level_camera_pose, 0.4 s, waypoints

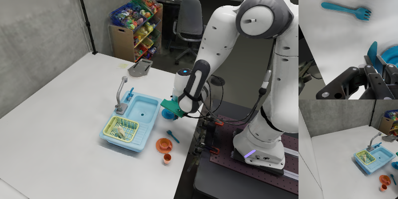R 170 813 609, 2 100 0, -76 1 65, 15. Camera 907, 0 74 68, 100 0 0
R542703402502600500424501565015

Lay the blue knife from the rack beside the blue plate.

R544720401501600500423500563000
